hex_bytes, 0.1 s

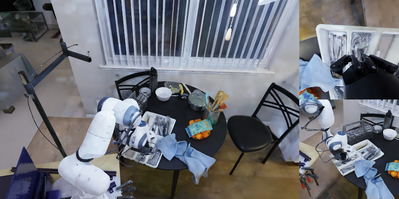R -38 1365 868, 4 100 -2, -94 5 33, 23. Camera 1399, 0 68 73, 100 0 0

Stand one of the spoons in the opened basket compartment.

7FB7FF7FF800800800BC4
